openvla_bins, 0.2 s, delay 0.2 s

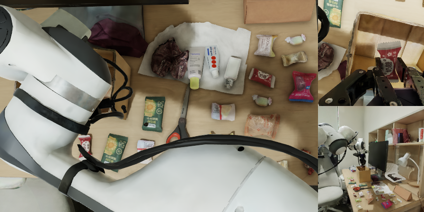R -170 -56 725, 8 9 99, -99 15 7, 28. Camera 868, -15 -17 -97

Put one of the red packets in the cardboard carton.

129 128 128 128 129 128 89
